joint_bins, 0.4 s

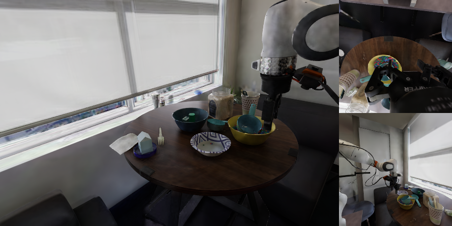R joints 1 -18 6 -131 -1 112 1, 445 47 128, -2 -5 -100, -12 99 -5, 87. Camera 296 627 406, 68 -62 -39, -70 -71 -7

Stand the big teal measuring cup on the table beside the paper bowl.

130 131 119 132 122 133 66 221
